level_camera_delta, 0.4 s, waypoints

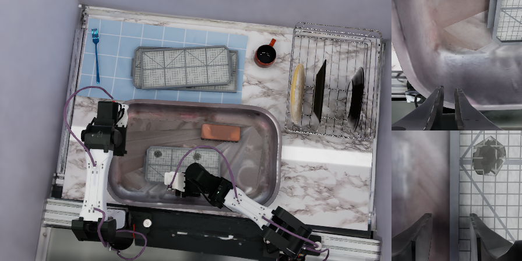R -52 1472 10, -73 69 2, 5 2 100, 28. L -249 1308 119, 2 100 9, 100 -1 -7, 10. Camera 1505, 0 99 14, 100 0 0

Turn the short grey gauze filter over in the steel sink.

R501488502500501497503 L550593498498500500519
